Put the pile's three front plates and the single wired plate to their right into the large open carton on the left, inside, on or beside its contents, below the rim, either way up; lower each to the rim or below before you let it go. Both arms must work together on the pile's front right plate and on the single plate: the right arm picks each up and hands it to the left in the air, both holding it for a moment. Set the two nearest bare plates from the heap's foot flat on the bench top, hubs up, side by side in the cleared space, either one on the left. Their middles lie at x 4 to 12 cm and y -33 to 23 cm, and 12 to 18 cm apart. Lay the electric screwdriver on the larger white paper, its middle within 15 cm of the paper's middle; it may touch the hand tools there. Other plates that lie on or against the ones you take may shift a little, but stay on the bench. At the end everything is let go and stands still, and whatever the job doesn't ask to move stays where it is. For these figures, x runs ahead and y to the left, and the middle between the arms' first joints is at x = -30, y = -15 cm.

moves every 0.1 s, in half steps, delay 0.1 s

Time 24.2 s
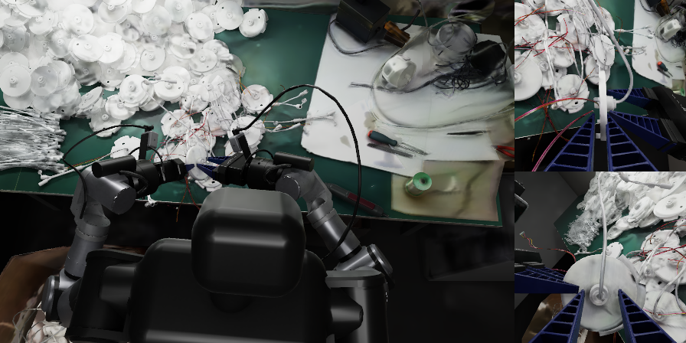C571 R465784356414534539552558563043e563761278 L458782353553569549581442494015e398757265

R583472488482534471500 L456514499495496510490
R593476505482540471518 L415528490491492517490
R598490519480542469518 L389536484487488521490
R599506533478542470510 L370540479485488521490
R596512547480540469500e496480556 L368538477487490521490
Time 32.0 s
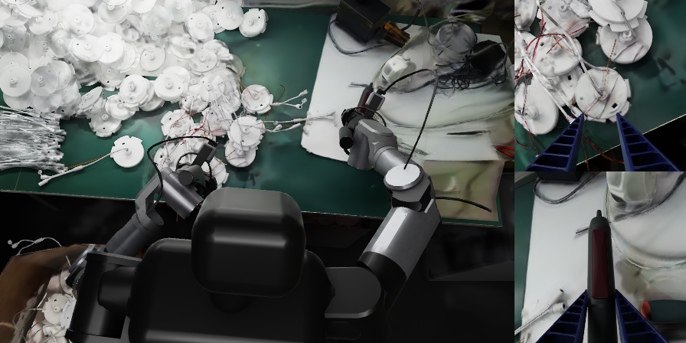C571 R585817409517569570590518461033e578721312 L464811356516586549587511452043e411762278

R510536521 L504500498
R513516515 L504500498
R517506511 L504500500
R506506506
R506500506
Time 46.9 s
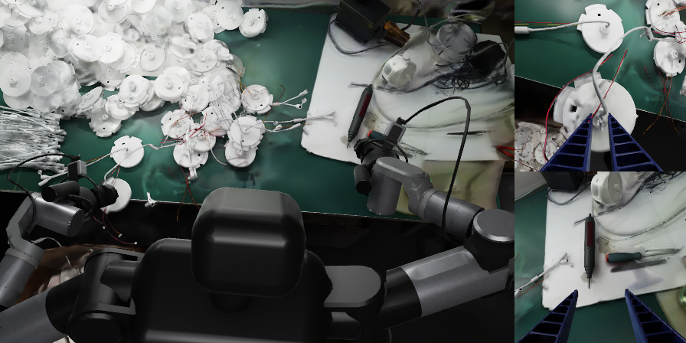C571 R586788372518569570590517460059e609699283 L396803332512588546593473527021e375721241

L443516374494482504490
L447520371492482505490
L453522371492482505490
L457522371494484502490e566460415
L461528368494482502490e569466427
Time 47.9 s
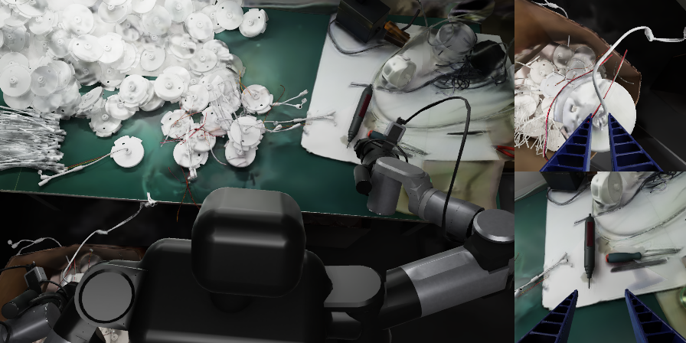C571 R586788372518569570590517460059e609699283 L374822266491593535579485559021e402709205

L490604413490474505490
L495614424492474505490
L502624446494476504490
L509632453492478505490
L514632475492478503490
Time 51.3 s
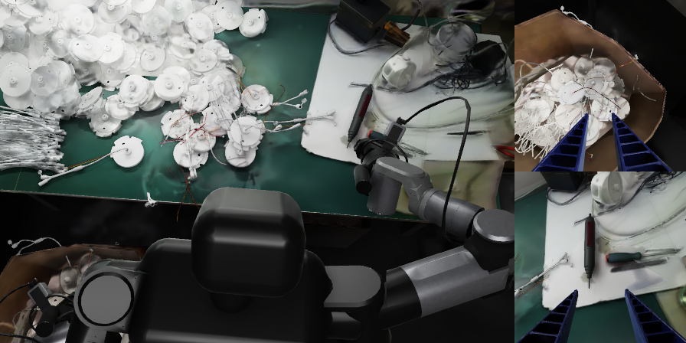C571 R586788372518569570590517460059e609699283 L371821273471584545577493563031e416719201

L507444624513518507500
L509454632513518507500
L512462634513518507500
L512468636513518509500
L512474636513516507500
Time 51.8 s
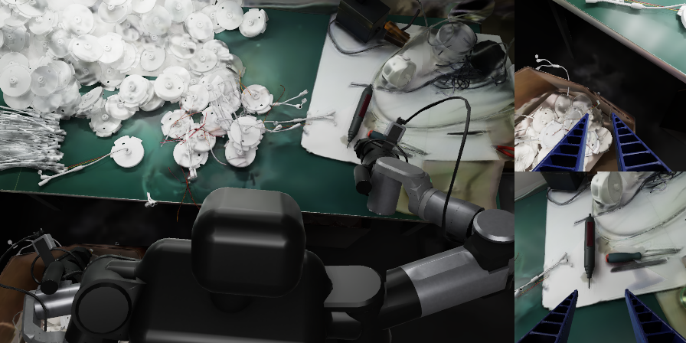C571 R586788372518569570590517460059e609699283 L373811303473578557586493550031e410728207

L514480637513516507500
L512486636513516507500
L514494633512516505500
L512498634511516507500
L512504634509516507500
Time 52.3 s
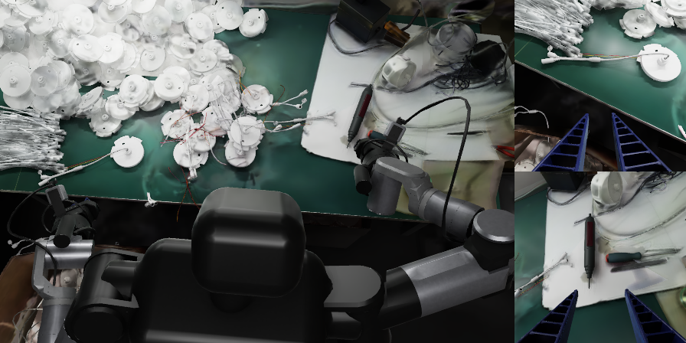C571 R586788372518569570590517460059e609699283 L376807341478569569593494535031e400746230

L512508634511516507500
L509514632511514507500
L509516632508514505500
L509518630508516505500
L509520626511514507500e504514608
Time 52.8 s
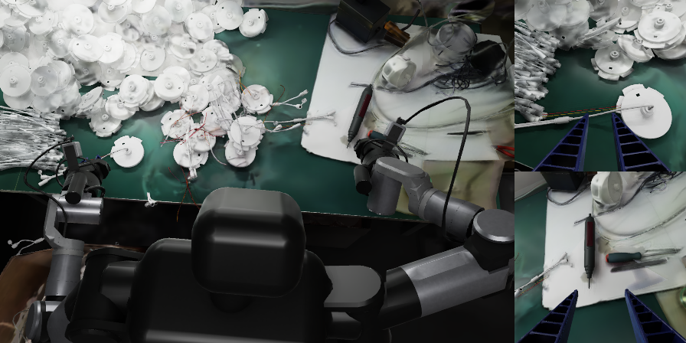C571 R586788372518569570590517460059e609699283 L379809376485561578598497521031e395754256

L507520602508510505500e511508591
L506518584506510504500
L500514554502506504500
L498508534500502502500
L499504514
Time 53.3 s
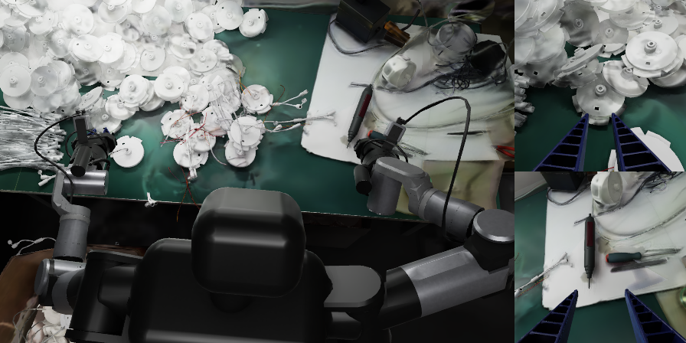C571 R586788372518569570590517460059e609699283 L381813395489556582599499514031e396755274

L496500504
hold
hold
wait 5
L497514516502508500500
L492530535502514500500
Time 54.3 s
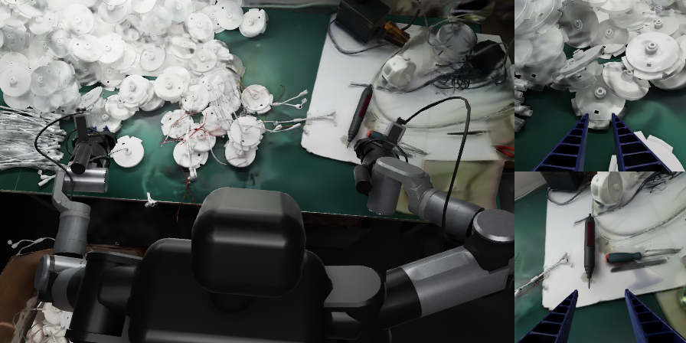C571 R586788372518569570590517460059e609699283 L381814398491555583599499511031e394752279

L487538539502516502500
L511538535500516500500
L485528521498508504500
L481520521498504506500
L483522517498500506500
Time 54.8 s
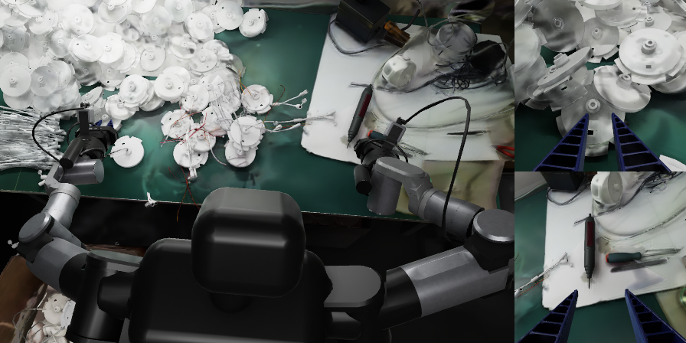C571 R586788372518569570590517460059e609699283 L378821406498554584600499503031e391741295

L503514516
L497510514
L493512519
L503510512498504504469
L500502504498504504469
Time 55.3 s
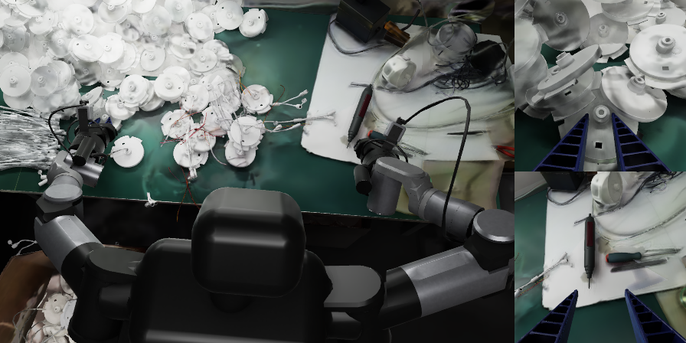C571 R586788372518569570590517460059e609699283 L379824410499554584600499502026e396737306

L498500500500500500479
L502500502500500500480
L504500502500500500480
L504502500
L504502500
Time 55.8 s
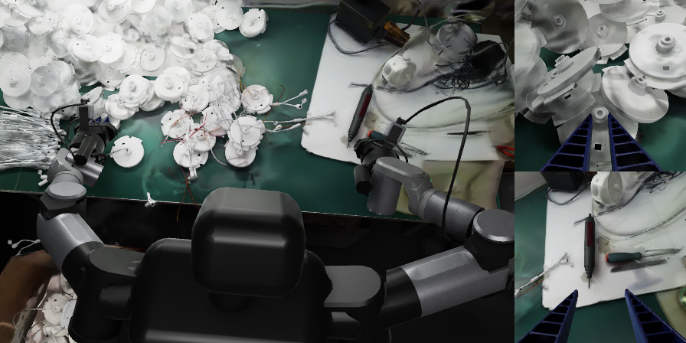C571 R586788372518569570590517460059e609699283 L379824410499554584600500501021e397737307

hold
hold
hold
hold
L493500482
L485498465
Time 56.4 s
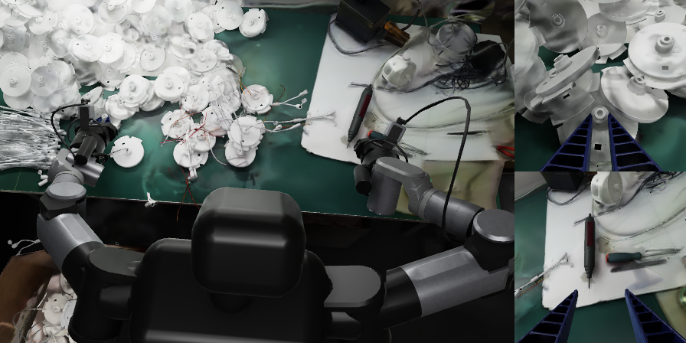C571 R586788372518569570590517460059e609699283 L379824409499555584600501501021e394737304

L474494452
L476492448
L474478442
L471462438
L480430443504504494490
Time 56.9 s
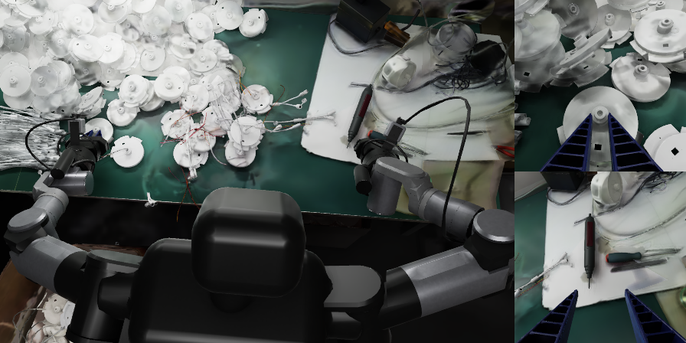C571 R586788372518569570590517460059e609699283 L373822396499555583600501501021e383735291

L502446472504502496490
L503482492500496502490
L504462472498494502490e464398527
L545452455498500504490e452364535
L583460432495504508490e460372529
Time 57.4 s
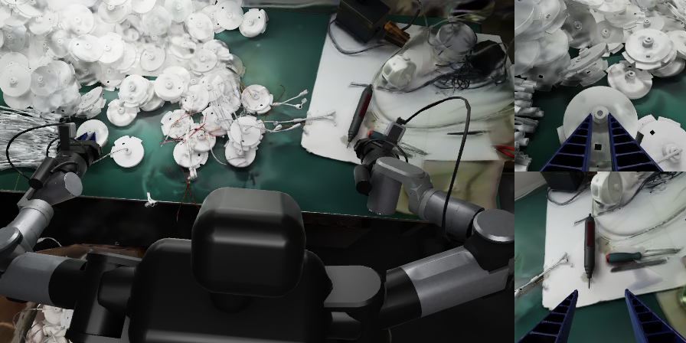C571 R586788372518569570590517460059e609699283 L377808392504550586600497497021e375727282

L612494406488506507490e477412518
L634508410490508505490e493454515
L644506438494512498490
L635498458498512498490
L633498458500512498490
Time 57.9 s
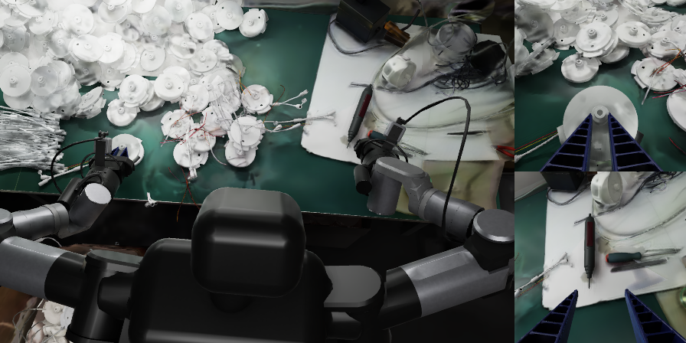C571 R586788372518569570590517460059e609699283 L408807374508555583599501490021e373715289

L633500456500512498490
L631500459500512498490e535516566
L631498459500514500490
L631498459500514500490
L631498457500512500490
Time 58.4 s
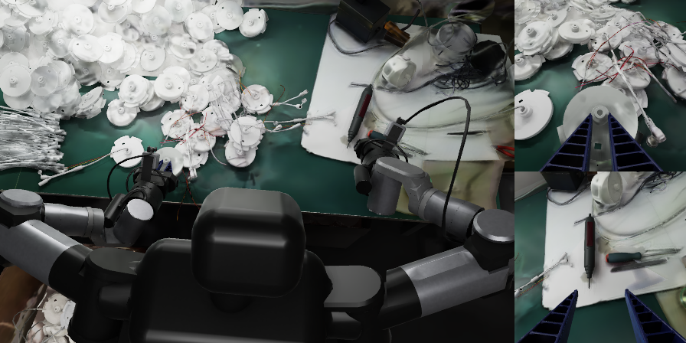C571 R586788372518569570590517460059e609699283 L442807363517555582598500480021e383723301

L627506459500512500490e588536576
L627514459500514500490e595544565
L582546474500508502490
L541574489
L506570498
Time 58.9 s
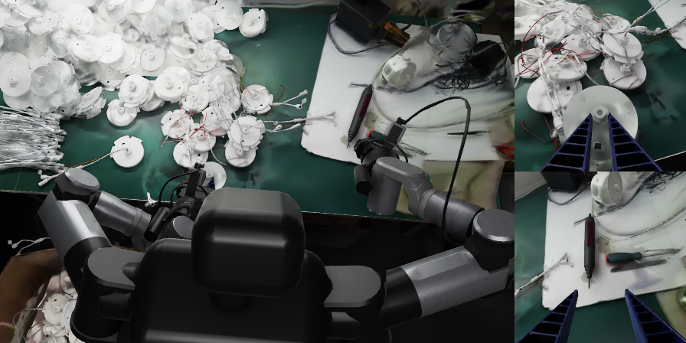C571 R586788372518569570590517460059e609699283 L468816355523555580596499473021e401733313

L500550500
L494532502
L496520500
L496510500
hold
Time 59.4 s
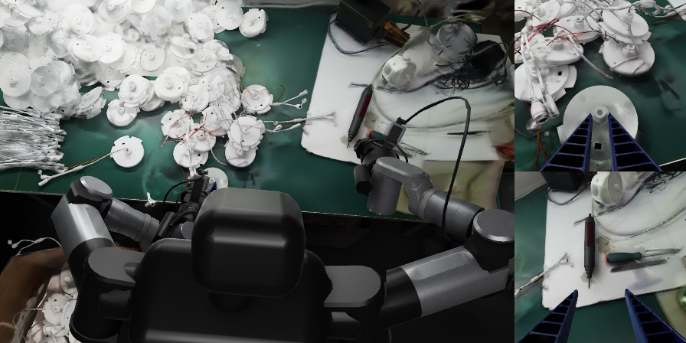C571 R586788372518569570590517460059e609699283 L468824355523555580596500473021e405739312

L500502500500502500519
L500500500500502500519
L496500502500500500515
hold
hold
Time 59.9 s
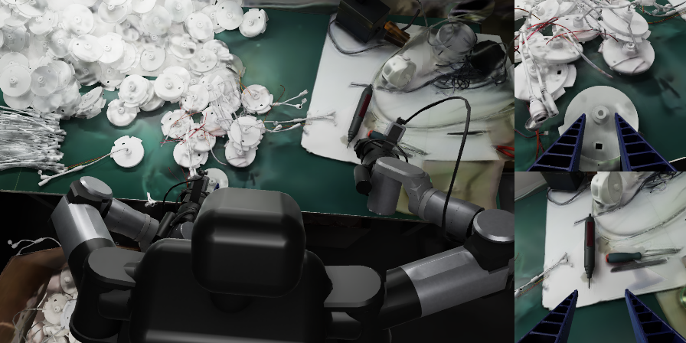C571 R586788372518569570590517460059e609699283 L468824355523555580596500472039e404738312

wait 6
L498482498
L496462494500496500500
L482428495500490500500
L470404498500488500500
L438422525500486498491
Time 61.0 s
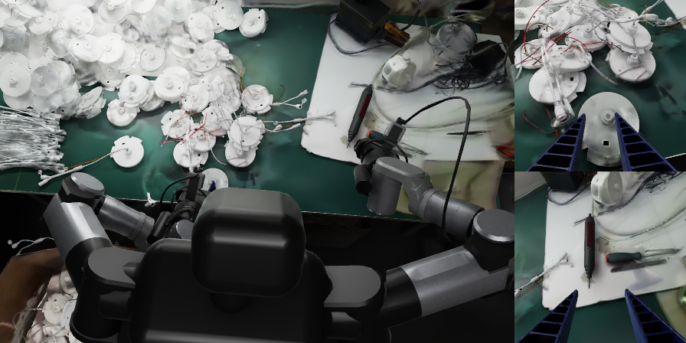C571 R586788372518569570590517460059e609699283 L462811355517555581598501478039e399732312

L413450542500486498491
L392476558500486500495
L394488560500486498500
L388494564500486502500
L388494564500488502500
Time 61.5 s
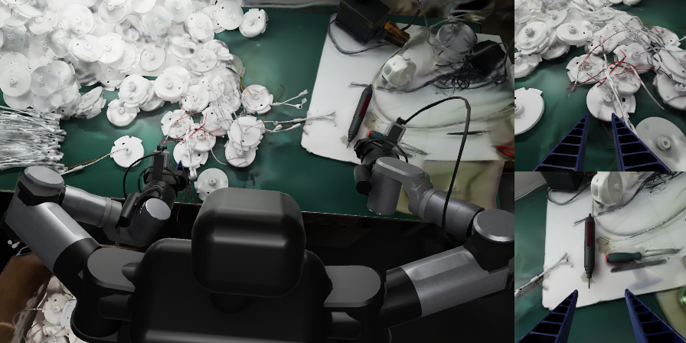C571 R586788372518569570590517460059e609699283 L436805368508556582600500491031e386717309

L389496568502488500500
L389498570502488502500
L393504574500486502500
L393508580500486500500
L404516583502486502500e506516504
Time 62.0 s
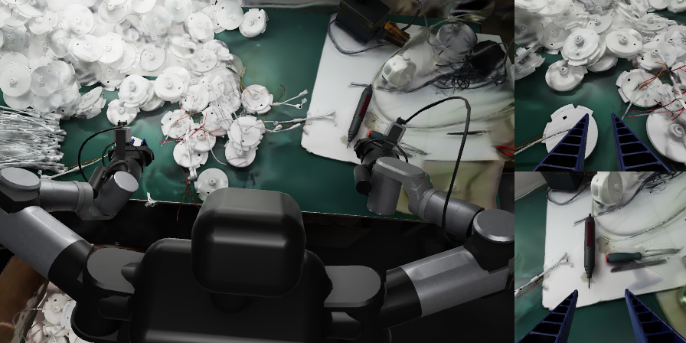C571 R586788372518569570590517460059e609699283 L411806384500557582600499501031e381710306

L410520585502482504500e517530513
L439528571500486500500
L454526563502490500500
L471522542500492500500
L482512525
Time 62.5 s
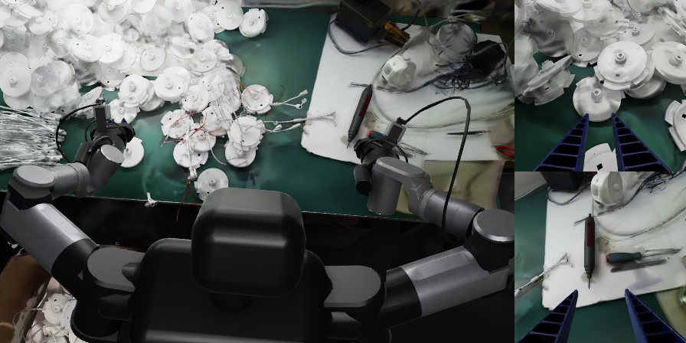C571 R586788372518569570590517460059e609699283 L393812404489556582599500513031e386716309

L493504513
hold
L504502500
L504502500
L504502500
L504502498
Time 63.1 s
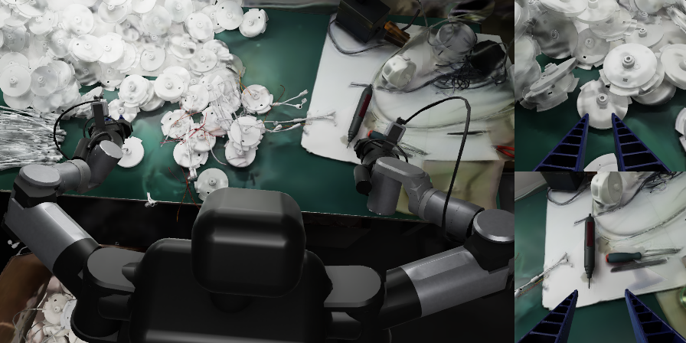C571 R586788372518569570590517460059e609699283 L392812405489556582599500513031e387718310

hold
hold
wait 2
L499516514506504502500
L500534526512508503500
L494544527512508503500
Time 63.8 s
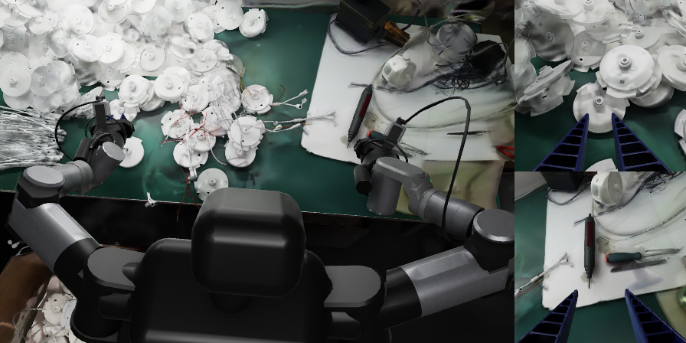C571 R586788372518569570590517460059e609699283 L393816408492552585600500509031e390723310

L488540529512506503500
L484530529508502501500
L484522525
L486512525
L491512521
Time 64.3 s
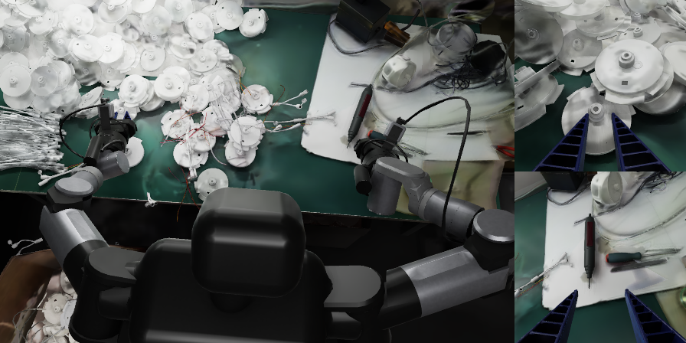C571 R586788372518569570590517460059e609699283 L392823415495547588600499506031e399737310

L493504513500498502469
L492498505500498502469
L496498502500500500480
L498498500500500500480
L498500500500500500480
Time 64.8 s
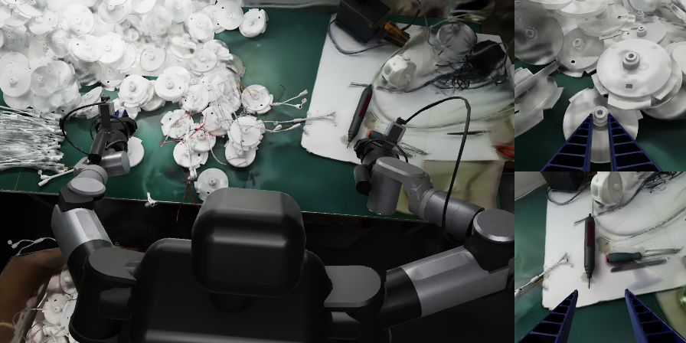C571 R586788372518569570590517460059e609699283 L392824416494547588600500507020e404740311

hold
hold
hold
hold
L499498482
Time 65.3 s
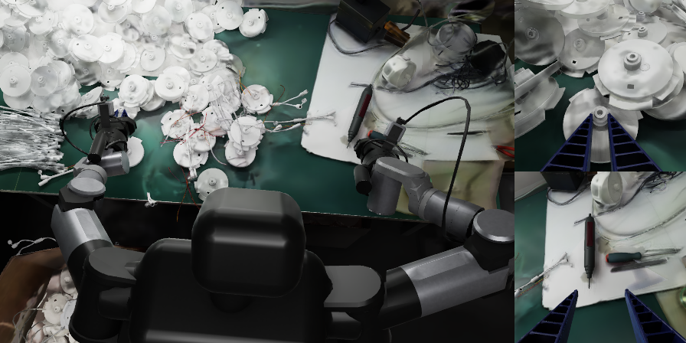C571 R586788372518569570590517460059e609699283 L391824417494547588600500507020e402738310

L495496464
L493492458490500501490
L499492464478500502490
L502476468478502502490
L504466466480502501490
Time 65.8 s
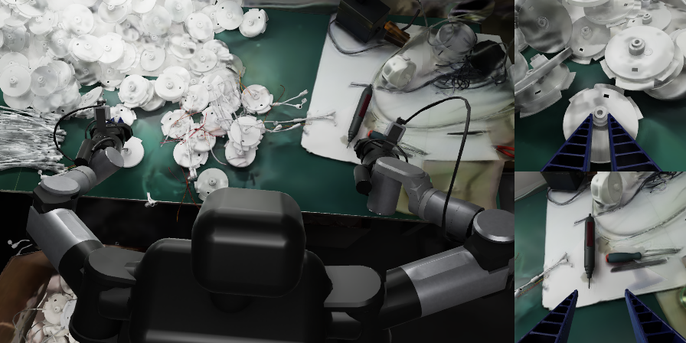C571 R586788372518569570590517460059e609699283 L389822408492555583600503507020e392729308

L499440452494500500490
L502416440506502500490
L532438417508504497490
L570462409510506497490
L597490403506508496490
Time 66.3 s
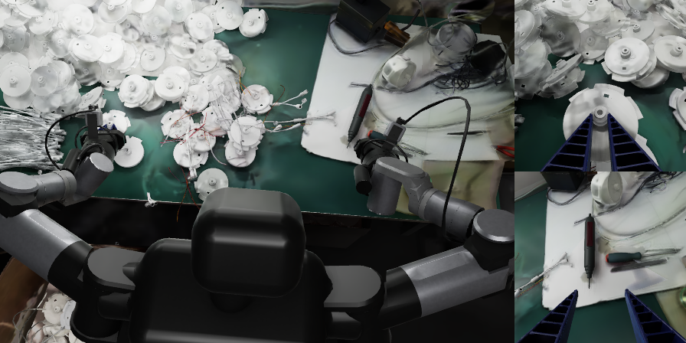C571 R586788372518569570590517460059e609699283 L395806390494555584600503505020e380712303

L600502407506506496490
L602506409508506495490
L604508406506506496490
L600516409506506498490
L598524411508506497490
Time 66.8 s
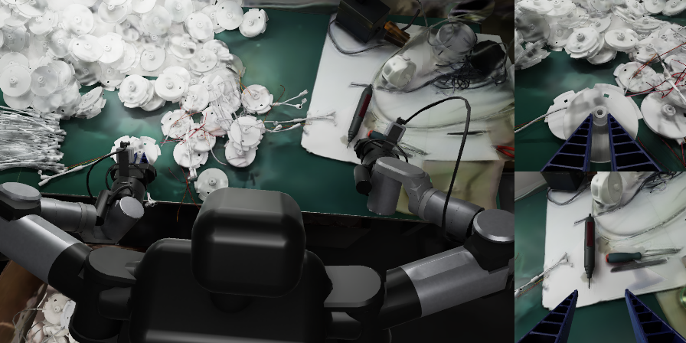C571 R586788372518569570590517460059e609699283 L418806369499549587600502500020e379718300

L564554437504504498490
L532578466
L503566490e520554476
L498548498e510538475
L492530503
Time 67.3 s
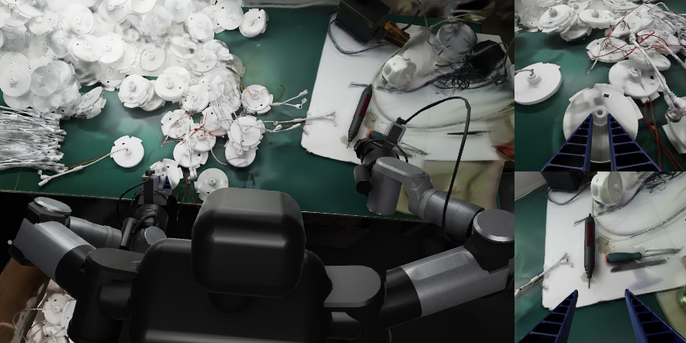C571 R586788372518569570590517460059e609699283 L430821358502547588600501498020e386735297

L496518502
L498508502
hold
L500500500502500498520
L500500500502500498520
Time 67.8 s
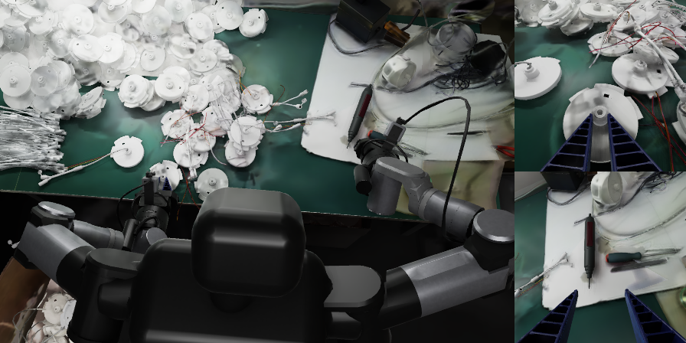C571 R586788372518569570590517460059e609699283 L430824358502547588600501498022e388737296

L500500500500500500516
hold
hold
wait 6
L498478494
L495456486
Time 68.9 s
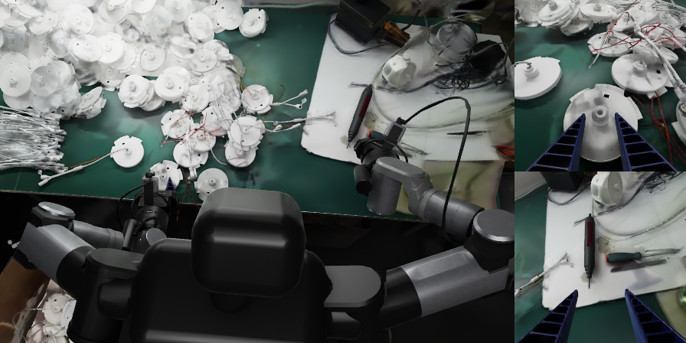C571 R586788372518569570590517460059e609699283 L430822358502546589600500498039e385734295

L472422478
L454398471
L422404477
L401420483
L401442487e456396449
